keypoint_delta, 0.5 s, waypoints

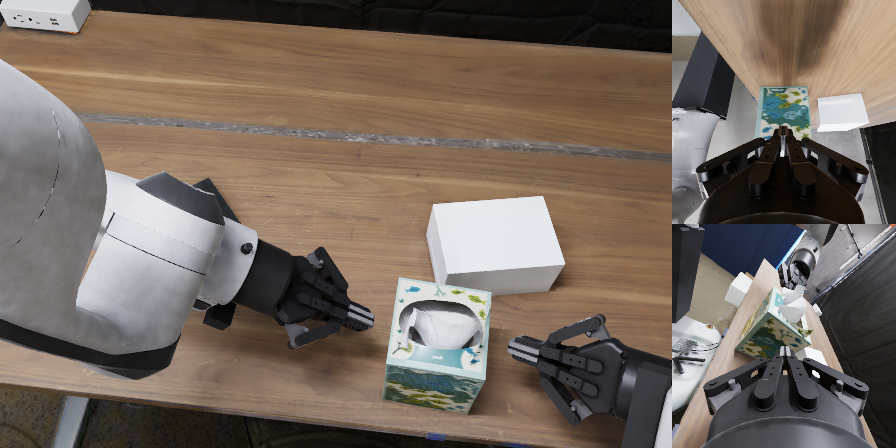R 220 684 266, -77 40 49, 13 -67 73, 1. L 25 680 304, 84 53 -15, 18 -1 98, 1. Camera 796, 0 84 54, 100 0 0

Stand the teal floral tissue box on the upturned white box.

R469500506502497507502503501 L527501496497502492499502500
